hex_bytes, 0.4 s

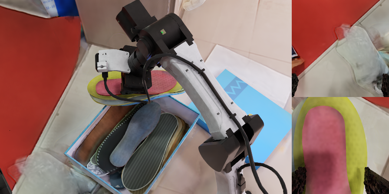R -50 647 391, -40 91 11, -7 -15 99, 67. L -340 617 112, -22 88 42, 88 0 47, 94. Camera 918, 0 88 47, 100 -1 0

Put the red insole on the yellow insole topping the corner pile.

8427D77677CB866791479800800800800800800000
